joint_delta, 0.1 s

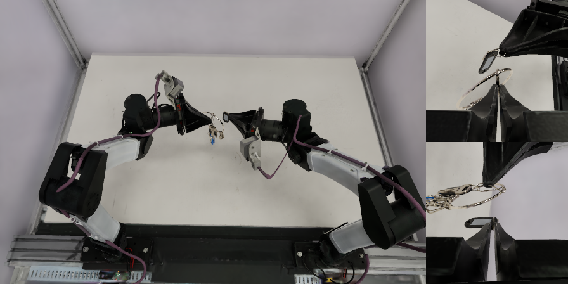R joints 27 85 44 25 -50 -83, 331 -20 217, 23 96 -18, 34 9 94, 2. L joints -16 93 43 56 58 -27, 332 53 213, 26 -96 -2, -90 -25 36, 2. Camera -171 21 956, 50 1 -87, 2 -100 0

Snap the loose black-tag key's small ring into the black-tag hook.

R500500500500500500498 L500500500500500500498
